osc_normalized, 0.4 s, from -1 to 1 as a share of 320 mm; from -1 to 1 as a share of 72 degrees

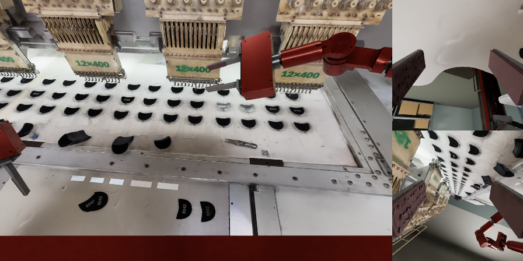R 574 -44 204, 25 86 -45, -93 8 -36, 67. L 271 461 80, -46 -22 -86, 44 -90 0, 67. Base. Head 0 52. Camera 113 1 534, 62 0 -78, 0 -100 0

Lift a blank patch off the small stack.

[0.002, -0.002, -0.001, -0.001, 0.002, -0.001, -0.42, 0.009, 0.006, -0.003, 0.030, 0.001, -0.001, -0.42, 0.000, 0.000, 0.000, 0.000, 0.000]
